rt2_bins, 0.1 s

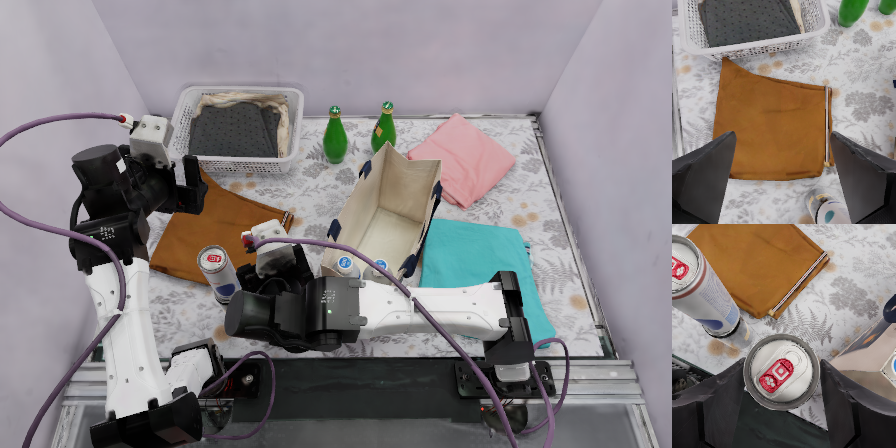R 120 147 276, 81 35 -48, 40 -91 2, 53. L 279 318 341, 88 -19 -44, -20 -98 1, 78. Camera -193 39 971, 52 0 -86, 0 -100 -1

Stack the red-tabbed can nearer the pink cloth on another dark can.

0 128 128 129 128 128 127 216 128 128 128 128 128 128 24
